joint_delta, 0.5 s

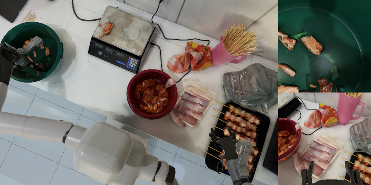R joints -64 46 105 -124 47 61 70, 261 -417 273, 73 32 -61, 40 -92 -1, 70. L joints -37 108 63 -83 -44 46 -58, 218 642 21, 0 0 -100, -23 -97 0, 46. Camera 190 -41 1078, 11 4 -99, 38 -93 0

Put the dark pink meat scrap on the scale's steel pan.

L499492509505494496511501
